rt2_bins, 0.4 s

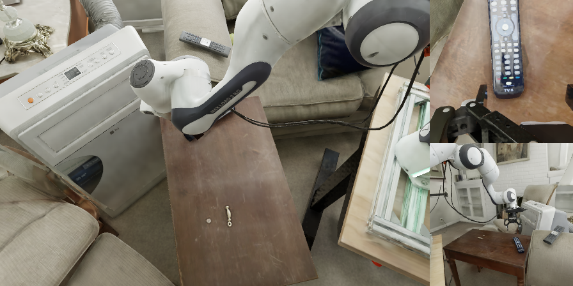R 643 131 88, -16 -28 -95, -88 48 0, 84. Camera 378 522 890, 19 -41 -89, -90 -43 0

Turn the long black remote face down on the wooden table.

0 134 128 123 128 129 132 0
